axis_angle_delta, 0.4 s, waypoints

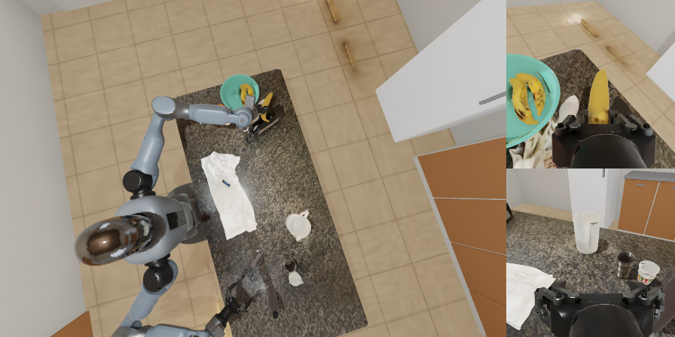R 301 -442 247, 75 32 -57, 39 -92 0, 103. L 691 490 195, 54 39 -74, 76 -60 24, 32. Camera 476 8 1329, 3 12 -99, 96 -29 0

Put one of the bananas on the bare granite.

left position: 0.2 -26.5 -6.9; rotation: 0.14 0.12 -0.98 31.3; gripper: 2.7
